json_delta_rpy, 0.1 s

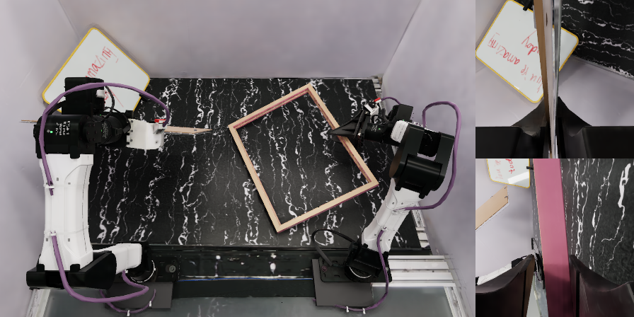R 413 -293 112, 46 85 -27, 3 -31 -95, 36. L 256 327 355, 61 -8 -79, -79 7 -61, 5. Camera -189 33 957, 51 0 -86, 0 -100 0

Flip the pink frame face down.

{"right": {"position": {"x": 1.6, "y": -3.9, "z": -19.8}, "rotation": {"roll": -3.2, "pitch": -1.2, "yaw": 0.1}}, "left": {"grip": 0.00}}
